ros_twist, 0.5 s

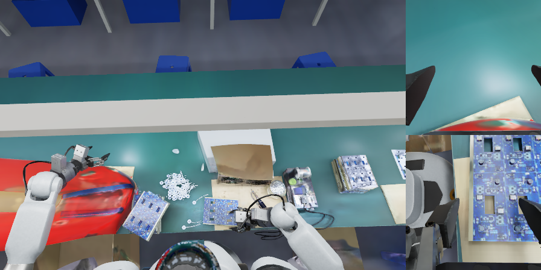R 219 -151 30, 6 61 -79, 100 -10 0, 66. L 528 447 195, 73 -32 -60, -39 -92 1, 98. Camera 76 -39 1175, 47 0 -88, -3 -100 -2

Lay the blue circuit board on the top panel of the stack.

right_twist: {linear: {x: 0.007, y: 0.005, z: -0.026}, angular: {x: 0.00, y: 0.00, z: 0.03}}
right_gripper: {position: 0.066}
left_twist: {linear: {x: 0.000, y: 0.000, z: 0.000}, angular: {x: 0.00, y: 0.00, z: 0.00}}
left_gripper: {position: 0.098}
